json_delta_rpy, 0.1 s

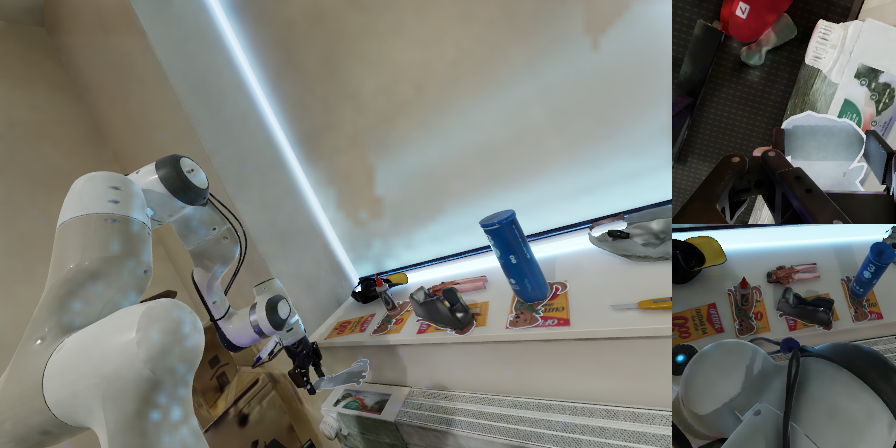R 357 333 -36, 0 2 -100, 91 42 0, 60. Camera 44 -459 400, 64 77 -4, 67 -59 -45

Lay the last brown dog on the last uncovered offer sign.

{"arm": {"position": {"x": -2.4, "y": 4.0, "z": 20.9}, "rotation": {"roll": -0.1, "pitch": 0.0, "yaw": 4.5}, "grip": 0.23}}
